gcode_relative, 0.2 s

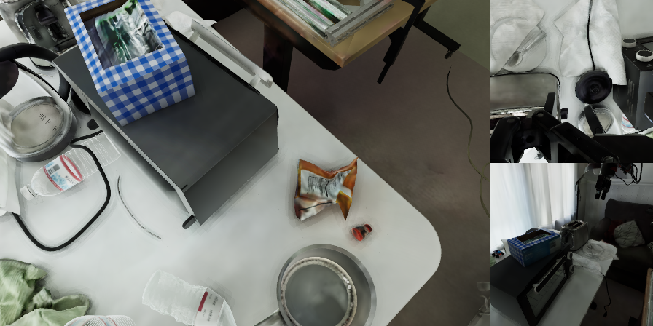R 436 -99 412, 11 16 -98, -1 99 16, 87. Camera 685 651 610, -26 -36 -89, -79 62 -2

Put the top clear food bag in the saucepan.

G91 G1 X6.2 Y14.6 Z-2.7 A-0.6 B0.1 C3.6 S48.3
